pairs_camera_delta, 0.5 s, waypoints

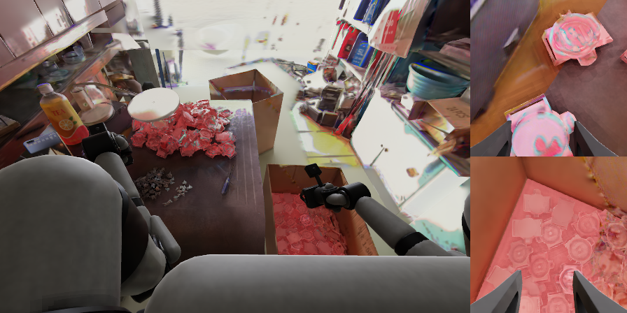R 270 147 799, -22 18 96, 94 -23 26, 37. L -396 18 701, -37 15 92, 83 -39 40, 47. Base. Camera 928, 1 -69 -72

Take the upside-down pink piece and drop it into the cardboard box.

R: position x=-32 y=-38 z=-45 rotation rx=-1.5 ry=-6.1 rz=+0.3 grip=+1 | L: position x=+34 y=-5 z=-30 rotation rx=+5.1 ry=+4.8 rz=+5.3 grip=-17 | base forward=+0 left=+0 turn_left=+0.0
